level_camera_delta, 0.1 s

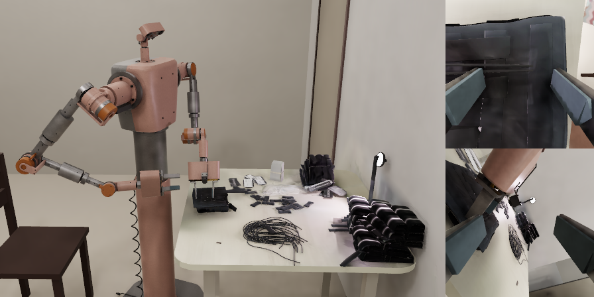R -205 775 1686, 98 0 18, 7 -92 -39, 70. L -84 863 1727, 3 91 -41, -100 -1 -9, 69. Camera 917, 0 34 94, 100 0 0

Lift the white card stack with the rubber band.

R500500500500500500501 L510457506499500500501
